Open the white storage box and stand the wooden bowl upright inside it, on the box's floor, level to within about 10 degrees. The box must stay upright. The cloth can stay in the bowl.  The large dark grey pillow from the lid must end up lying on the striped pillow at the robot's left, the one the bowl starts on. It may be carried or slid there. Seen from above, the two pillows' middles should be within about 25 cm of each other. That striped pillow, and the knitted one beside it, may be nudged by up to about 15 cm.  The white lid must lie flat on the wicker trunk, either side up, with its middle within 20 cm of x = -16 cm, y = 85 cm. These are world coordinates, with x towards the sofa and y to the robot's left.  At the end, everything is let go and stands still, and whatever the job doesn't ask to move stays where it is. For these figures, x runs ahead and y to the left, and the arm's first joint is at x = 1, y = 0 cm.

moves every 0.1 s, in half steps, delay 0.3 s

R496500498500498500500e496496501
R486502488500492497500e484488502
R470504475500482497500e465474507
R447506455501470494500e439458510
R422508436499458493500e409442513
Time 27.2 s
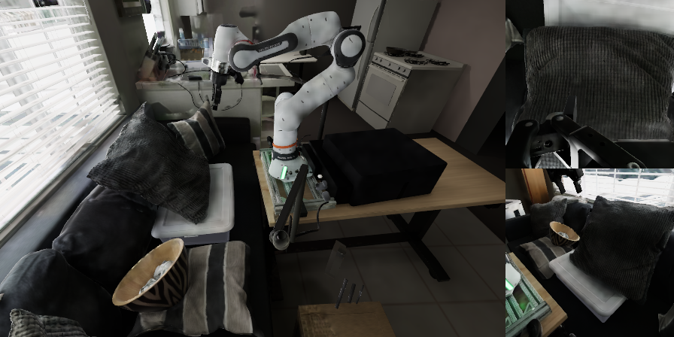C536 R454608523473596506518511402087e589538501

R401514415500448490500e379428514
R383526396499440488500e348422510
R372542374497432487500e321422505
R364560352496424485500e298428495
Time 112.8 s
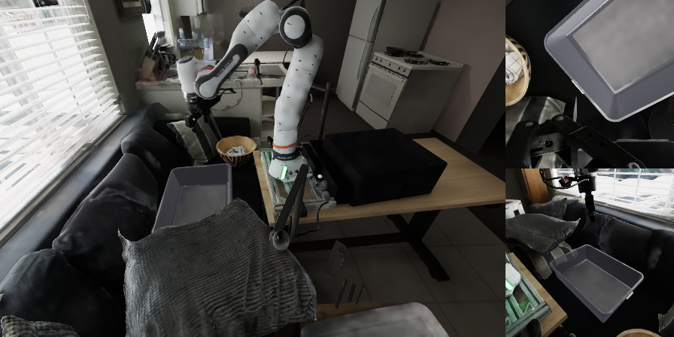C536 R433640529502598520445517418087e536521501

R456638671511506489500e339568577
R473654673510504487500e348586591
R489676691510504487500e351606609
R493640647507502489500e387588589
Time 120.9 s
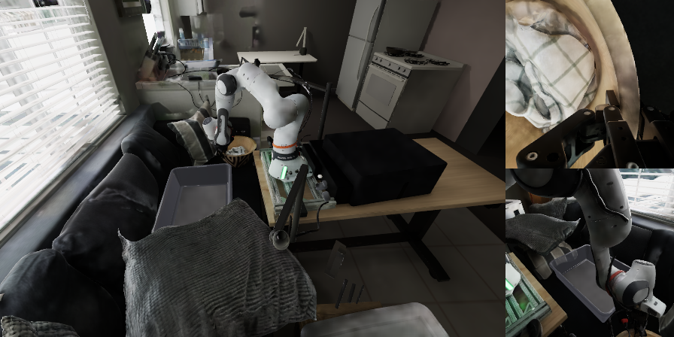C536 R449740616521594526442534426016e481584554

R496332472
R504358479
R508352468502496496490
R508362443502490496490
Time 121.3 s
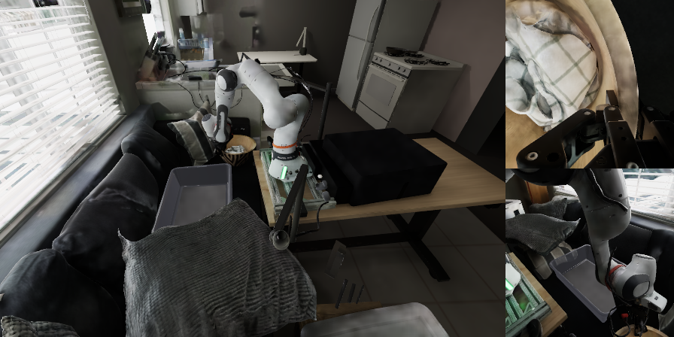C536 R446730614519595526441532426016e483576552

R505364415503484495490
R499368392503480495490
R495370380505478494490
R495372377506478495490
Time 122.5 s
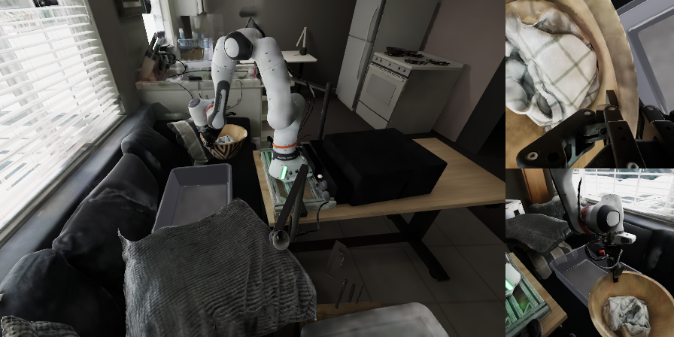C536 R439690567514594531466534412016e495538524

R506460521508502501490
R503468523507504502490
R500468523507502502490
R499468521507502502490
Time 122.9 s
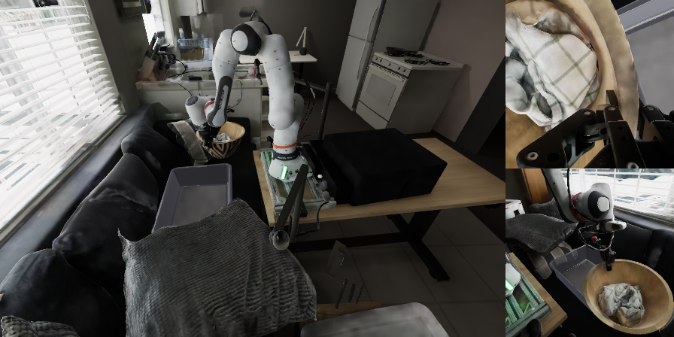C536 R439684560513594533470535411016e500533518

R498474517
R499484508
R500496503
R500504497
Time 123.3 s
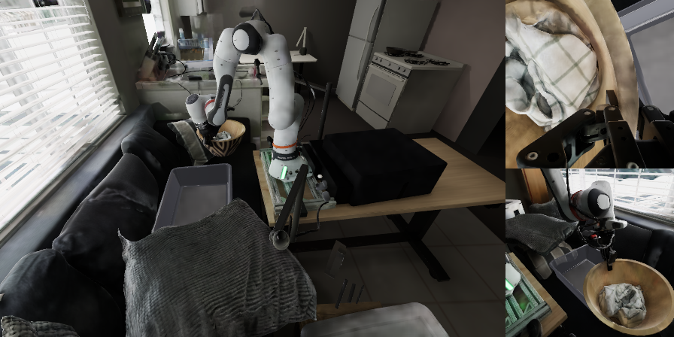C536 R439681563513593535469537413016e502532517

R500508497
R500506497
R496506498
R496504498
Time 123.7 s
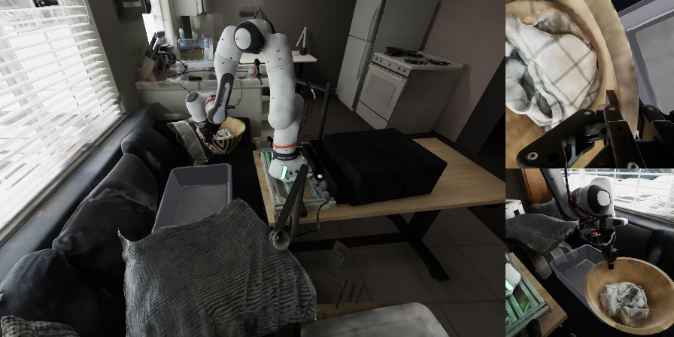C536 R439679563513593536469538413016e503531517

R494504499
R494504499
R494504499
R494504499
R490506477500498500490
R483510455500494500490
R480510435500492500490
R477510422500490500490
R480510416500490500490
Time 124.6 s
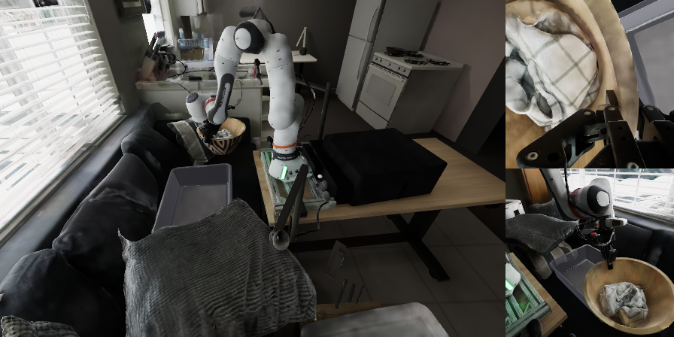C536 R439680562512593536470538413016e502531516

R484508418502492499490
R487508421502492499490
R489508425502492499490
R489508425503492498490
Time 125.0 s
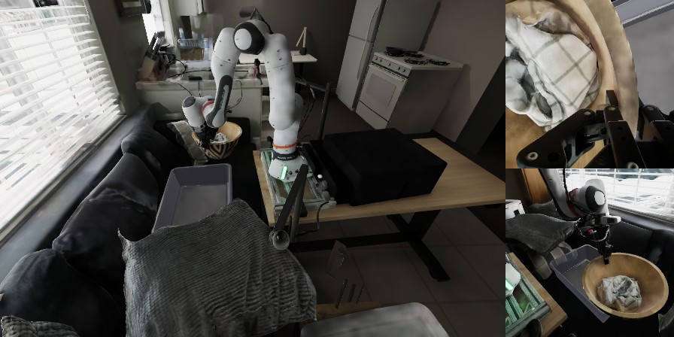C536 R434682549510593536474537411016e501531514

R489508425503492498490
R489508425502492496490
R488508426503492498490
R486508427503492498490
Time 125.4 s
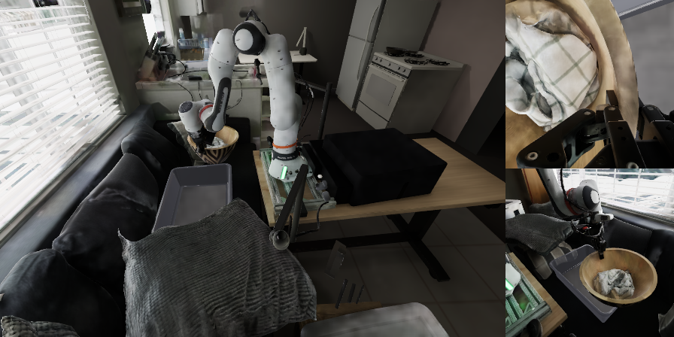C536 R432683539508593536477537410016e499532511

R483508427503492498490
R481508426503492498490
R478508426503492498490
R478508426503492498490
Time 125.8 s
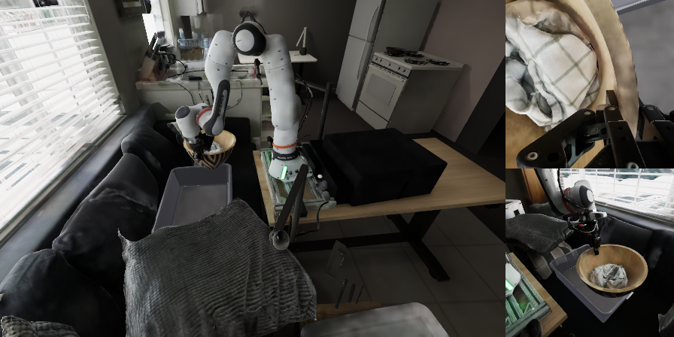C536 R430684527506593536482537409016e498532508

R478510426503492498490
R478512426503492498490
R479514425502492496490
R481520426502492496490
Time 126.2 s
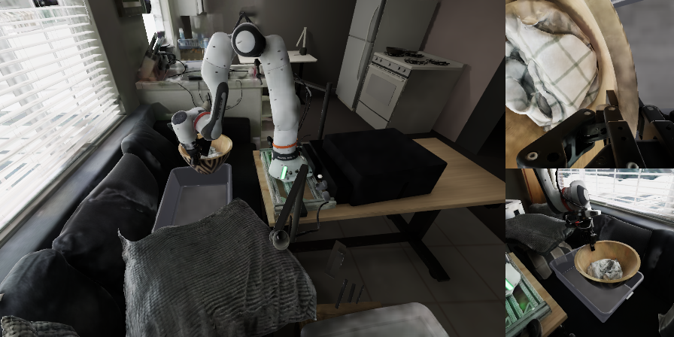C536 R427685516504593537487537408016e495533505

R482526428502492496490
R483536432503494498490
R482546435505494496490
R484558444505494496490
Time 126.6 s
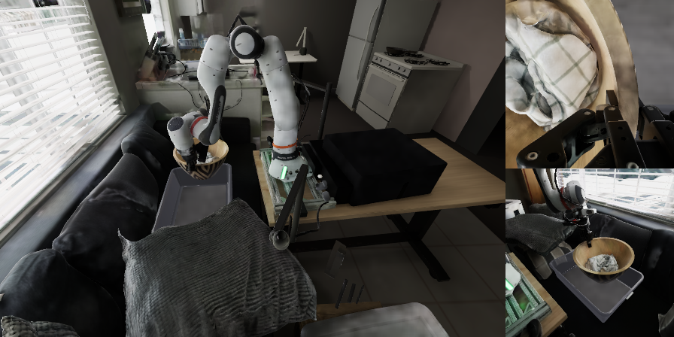C536 R423687503502593537492537407016e492536502

R485566451505496496490
R486576463
R489582473503498498490
R490586485
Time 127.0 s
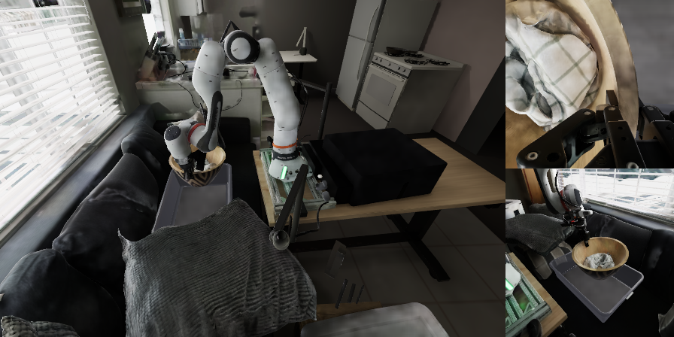C536 R422693494500593537495537407016e487539499

R494590492
R494592495
R495594497
R496594495
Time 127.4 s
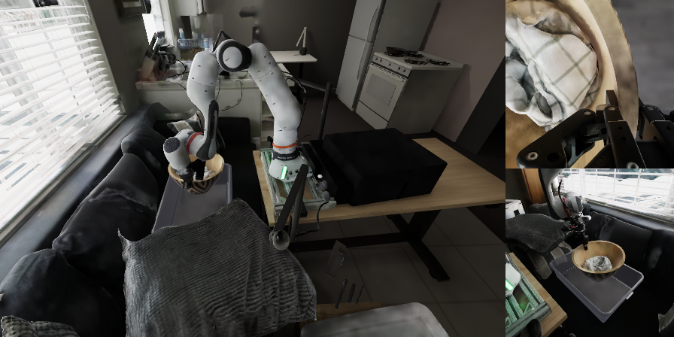C536 R421703490501593538497538407016e479547498

R498594497
R498594497
R499592498
R499570498
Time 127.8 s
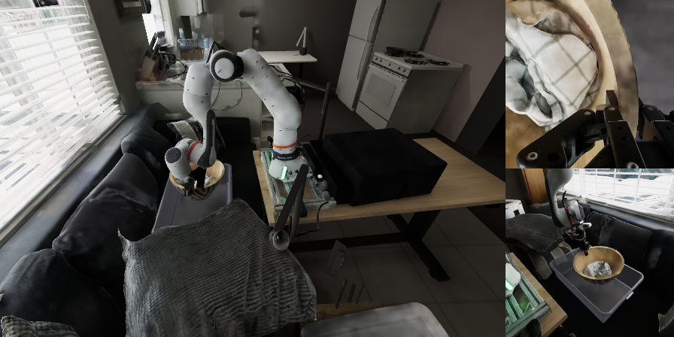C536 R420717490501593538497538407016e471557496

R500564500
R502556499
R502550499
R503542500
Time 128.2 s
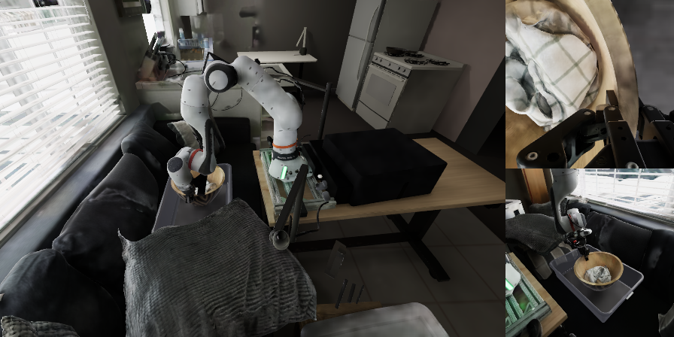C536 R420726489501593538497538407016e467564495

R506538501
R506534501
R507532502
R507530502
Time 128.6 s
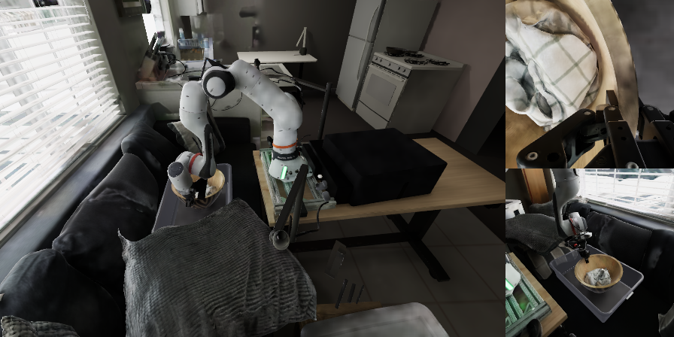C536 R419732489501593538497538407016e464569494

R508530501
R508530501
R508526501
R510520503
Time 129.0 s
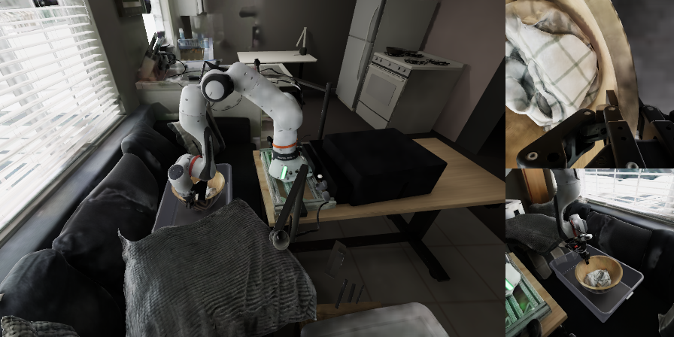C536 R419736489501593538497538407016e463573494

R510514503
R510510503
R510510503
R511508501
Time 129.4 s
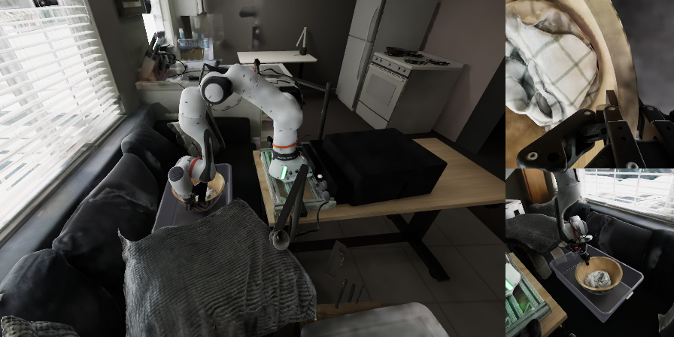C536 R419738489501593537496537407016e462574494

R511508501
R510506500
R508502501
R506500501
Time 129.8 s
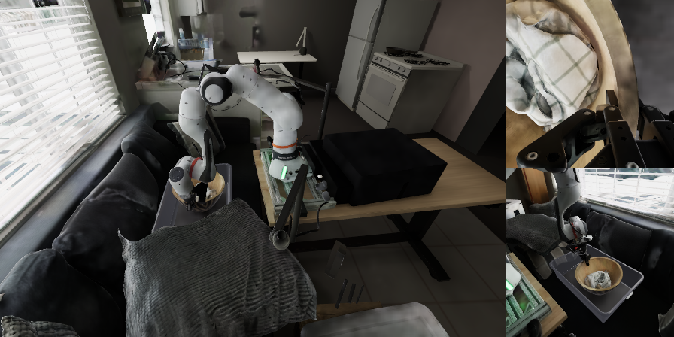C536 R419738489501593538497538408016e462575493

R504498502
R504498502
R503498500
R503498500
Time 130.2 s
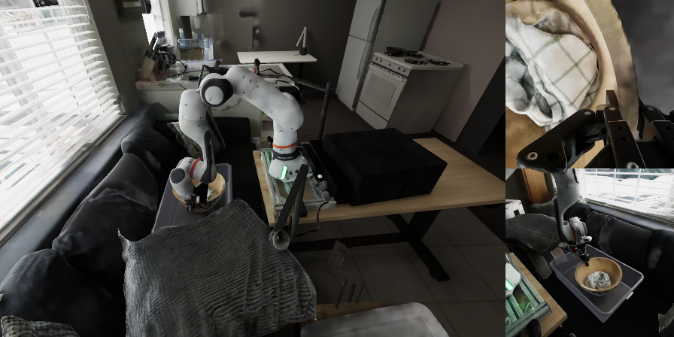C536 R420739489501592538497538408016e462575492

R503498500
R503498500
R503498500
R503498500
hold
R502496499499500498540
R500496500500498500540
R500496500500498500540
R504500499500498497540
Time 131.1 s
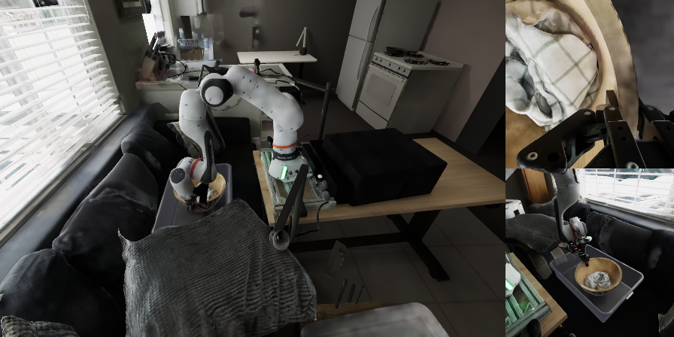C536 R420739489501592538496538408016e462575492

R507506499500498497540
R507508499500498497540
R505508496500500497533
R500508497499500498523
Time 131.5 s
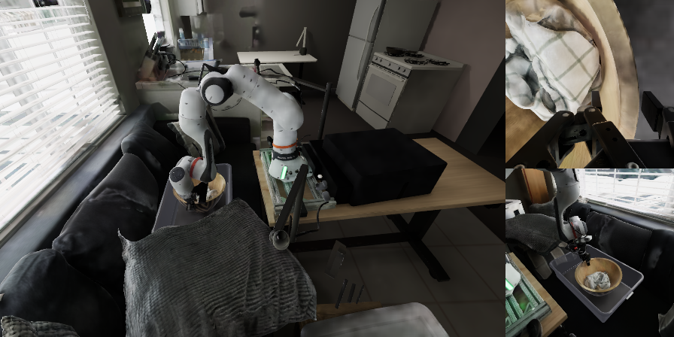C536 R419738490500592539496538408055e462574492

R499508496499500498513
R499508496
R499508496
R499508498
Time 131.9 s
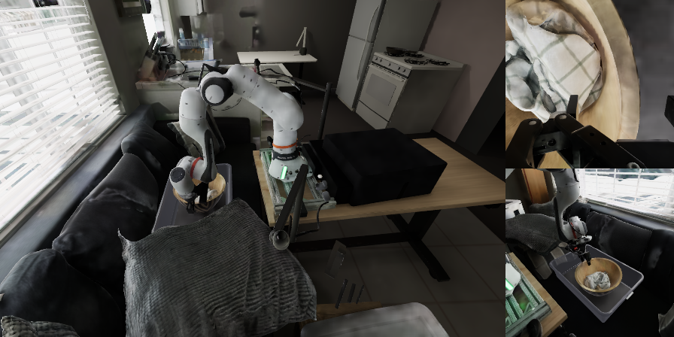C536 R420738490501592539497539408085e463574492

R497506500
R496506501
R494504499
R494502499
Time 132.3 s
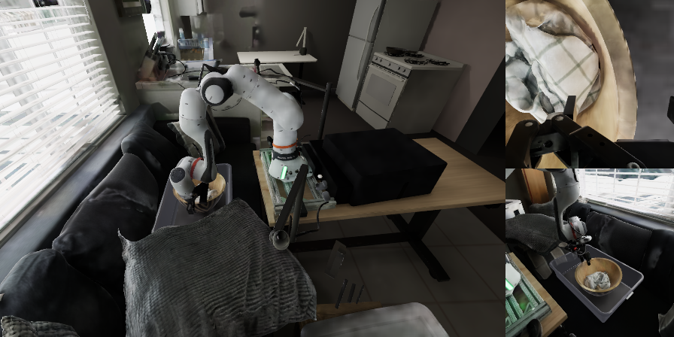C536 R421738489501592538497538408087e462574492

hold
R497476490
R500452480
R501414469
